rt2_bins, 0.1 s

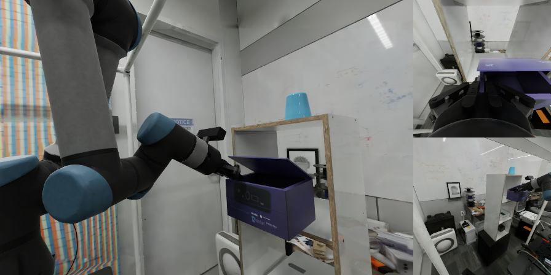R 499 -86 143, 85 4 -52, 5 -100 0, 8. Camera 142 -458 254, 57 82 3, 82 -57 -7

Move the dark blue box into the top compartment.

0 130 128 128 128 128 128 255
